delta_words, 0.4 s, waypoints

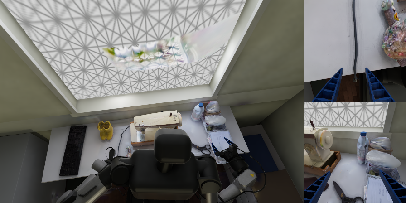R 452 1161 373, -37 28 89, 93 2 38, 101. L -315 1348 253, 2 96 28, 100 -2 -2, 45. Camera 1422, -2 85 52, 100 2 0

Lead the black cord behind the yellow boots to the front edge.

L left 2 down 2 near 17 tipaway 1 cw 2 tipleft 1
